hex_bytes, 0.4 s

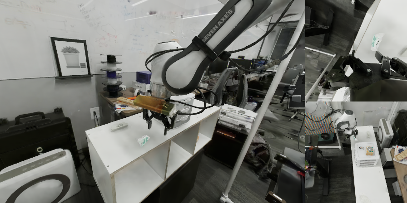R 40 318 445, -1 100 2, -89 -1 46, 73. Camera 687, 2 38 92, 100 -6 0

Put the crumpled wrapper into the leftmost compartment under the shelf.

8BF94D7F880780A84D353
